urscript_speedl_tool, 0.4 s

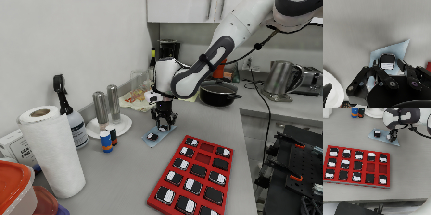R 17 467 649, 0 100 0, 89 0 -46, 56. Camera 483, 1 48 88, 100 -2 0

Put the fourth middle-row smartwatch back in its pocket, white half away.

speedl(in_tool([0.003, -0.002, 0.002, 0.01, 0.00, 0.00]), a=5)
rq_move(210)
